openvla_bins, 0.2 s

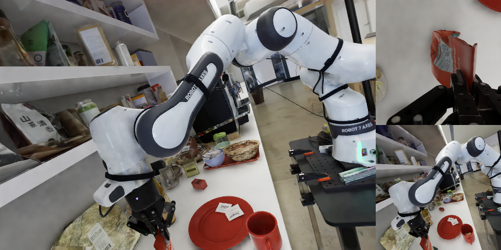R -62 287 456, 35 92 19, 94 -35 -3, 9. Camera 531, -37 -91 -19

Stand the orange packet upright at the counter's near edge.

161 117 115 129 128 127 0
